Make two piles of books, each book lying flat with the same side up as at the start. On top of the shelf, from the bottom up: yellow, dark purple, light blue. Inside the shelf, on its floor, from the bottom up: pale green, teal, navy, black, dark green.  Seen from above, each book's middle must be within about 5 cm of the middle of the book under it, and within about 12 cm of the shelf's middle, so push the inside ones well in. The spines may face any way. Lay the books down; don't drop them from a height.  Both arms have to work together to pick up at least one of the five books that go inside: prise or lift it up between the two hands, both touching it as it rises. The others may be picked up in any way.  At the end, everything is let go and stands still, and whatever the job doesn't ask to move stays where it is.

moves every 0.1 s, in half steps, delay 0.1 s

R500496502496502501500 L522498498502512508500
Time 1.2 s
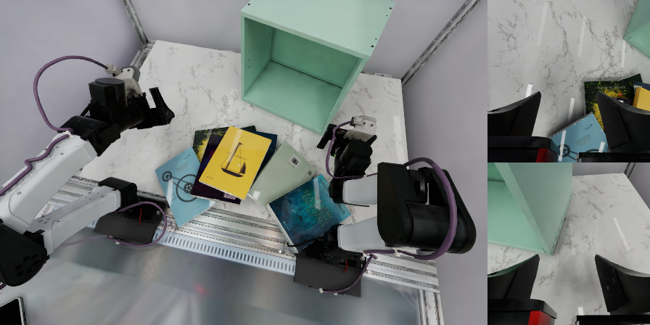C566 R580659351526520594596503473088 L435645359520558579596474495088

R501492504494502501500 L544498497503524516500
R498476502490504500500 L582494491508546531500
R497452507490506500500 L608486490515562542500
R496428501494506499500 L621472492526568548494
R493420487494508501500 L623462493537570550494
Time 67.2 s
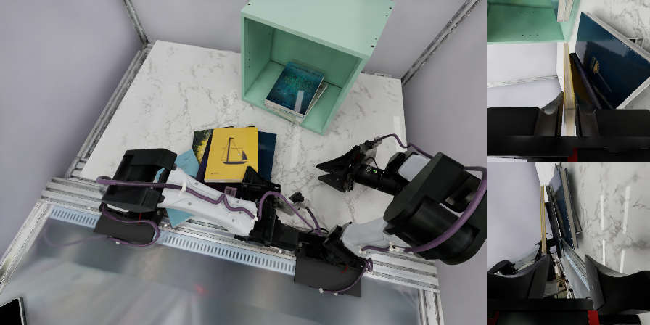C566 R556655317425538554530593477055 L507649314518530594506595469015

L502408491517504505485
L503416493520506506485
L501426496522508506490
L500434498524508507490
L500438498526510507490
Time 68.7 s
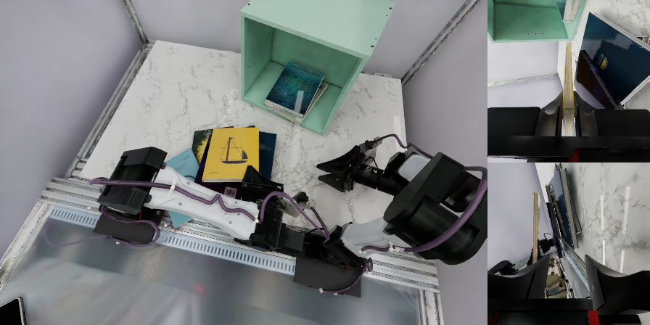C566 R556655317425538554530593477055 L507641311519531593506594468014

L502480510515502501490
L501486506511502502490
L501492504506500501490
hold
hold
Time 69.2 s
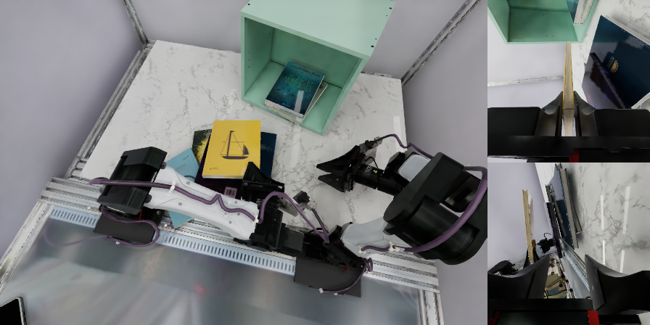C566 R556655317425538554530593477055 L507638313520524595505597475014

L500506500
L502506500
L502506500
L502506500
L502506500
L502506500
L502506500
L500506500
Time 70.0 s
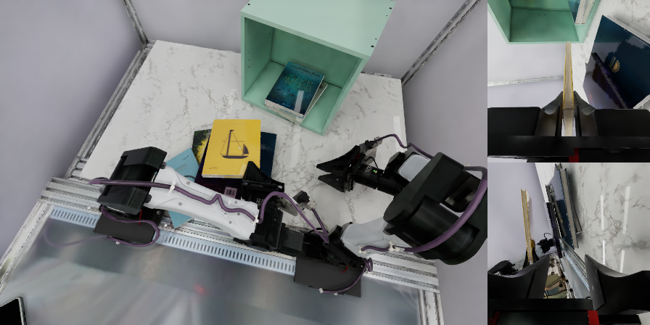C566 R556655317425538554530593477055 L507637313520523595505597475014

L500506500
L500506500
L500506500
R494504493500498490500 L501484506502502502490
R489508488502494481500 L504460511506504501490
R484512481505490473500 L506432519508504500490
R476518474505486466500 L507404525512504498490
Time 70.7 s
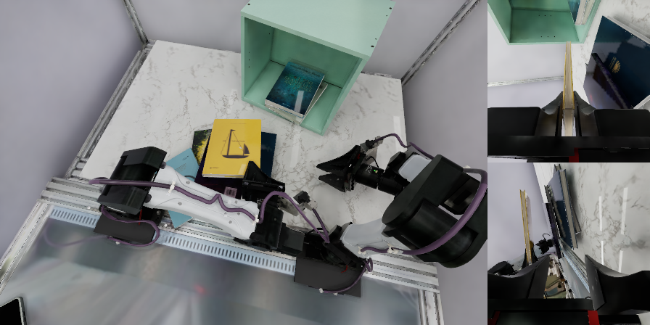C566 R557655317426540554533592478055 L508637313520523595504597476014

R469526468501482467500 L508382529513504495490
R476526472497486474500 L509396523513502493490
R476528472497486474500 L510394520513502493490
R474530471494486473500 L510396520511502496490
R466530466496482470500 L509390523510502498490
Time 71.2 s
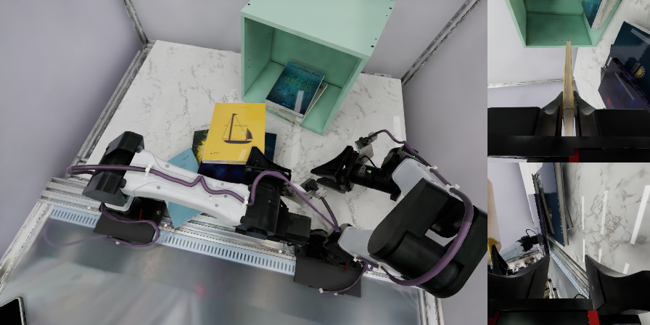C566 R552656313429550549549585484055 L510623317522520596504598479014

R474526473497486474500 L504402522509502494490
R476526474495486475500 L504394522509500492490
R476530472495486475500 L504392522509500492490
R469532468494482471500 L511384522507500493490
R476528474495486476500 L506404519507500494490
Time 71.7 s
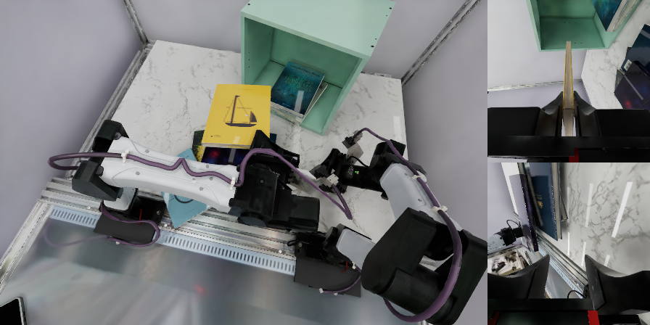C566 R546658309432561541563577490055 L512609320523519596502598480014

R479526476497486474500 L502400522507500494490
R479528476497486474500 L503398524507502494490
R472530471498482470500 L506384527506502491490
R479526478499488476500 L502400522506500489490
R481528479501488473500 L503396526503500487490
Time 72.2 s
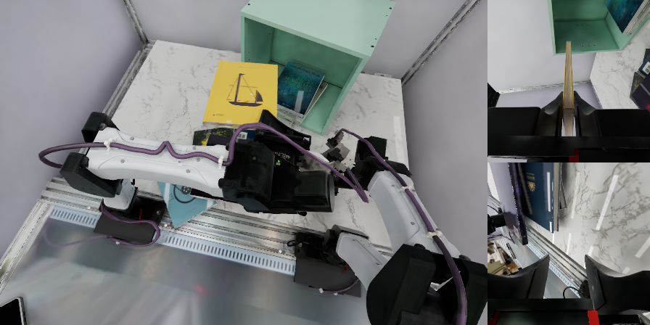C566 R540659304436570532573568500055 L514595324523517596499599483014

R481528479501488473500 L506396527504502489490
R474528475502482471500 L510396531504502491490
R472526475508480468500 L517398541504502491490
R471526477510480467500 L522400547505504493490
R478526484510484469500 L527420541505506493490
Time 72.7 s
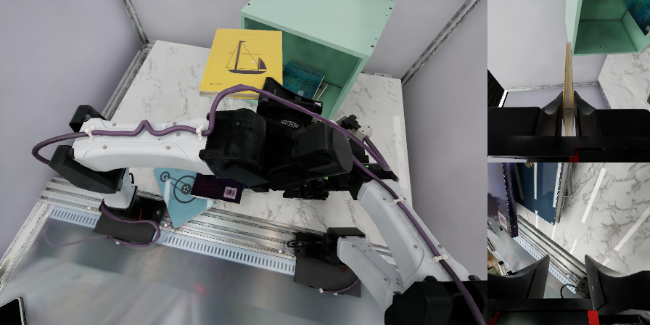C566 R533661299442578524581557512055 L514578330522513597500599486014

R477524486514484469500 L543436548505508497490
R473524489520482467500 L558450555506512499490
R481520496519486476500 L558464543503514495490
R478516501524484477500 L568474551503520493490
R475514507528484476500 L575478556502526491490
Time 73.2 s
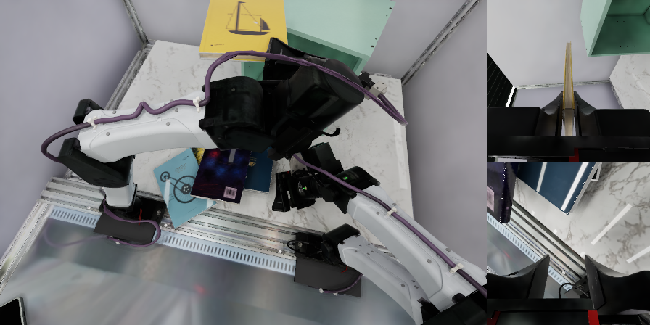C566 R526663292450585518585543531055 L516568340517509598497600491014

R464510501533476473500 L585484568504532489490
R458506503538474474500 L592488579505536487490
R471500518533488483500 L583490558505534485490
R469494527538490486500 L587496554507540484490
R463486530541488490500 L595504554509546484490
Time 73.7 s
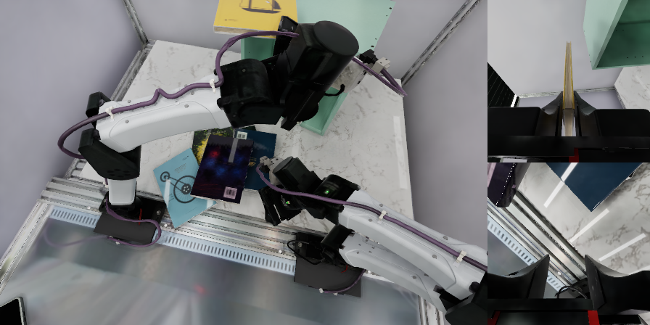C566 R521666286459589518581526552055 L521567354521509597494600492014

R461484528537488492500 L589506545509544484490
R454480526542484494500 L588506551510548482490
R452480526545484493500 L588502551512552479490
R445478521551476490500 L589502545512556477490
R443474522553476491500 L581494538513556475490
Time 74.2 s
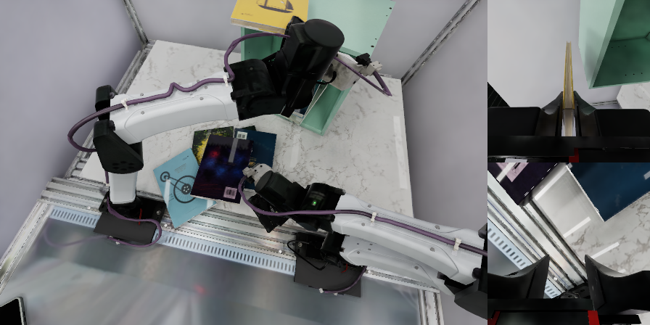C566 R515666285464589526573510568055 L529576365533511594490599493014

R444472528555478491500 L572480524512554471490
R446468527558478492500 L566470513514552471490
R446466527560478492500 L557454500514546469490
R448464527560478494500 L550440494516542466490
R450464527560478494500 L543454491514536469490
